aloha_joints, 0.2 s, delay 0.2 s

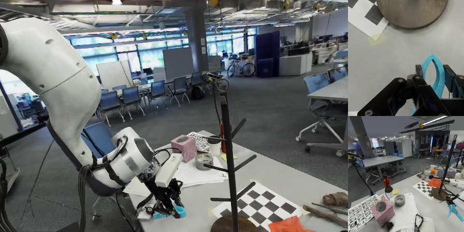R joints -9 22 11 -136 -79 155 -45, 523 9 105, 29 -33 -90, -85 -52 -8, 33. Camera 319 -423 609, 47 82 -31, 83 -54 -16
[-0.151, 0.385, 0.196, -2.368, -1.374, 2.714, -0.794, 0.38]

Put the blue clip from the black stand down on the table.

[-0.247, 0.570, 0.240, -2.259, -1.132, 2.749, -1.098, 0.00]
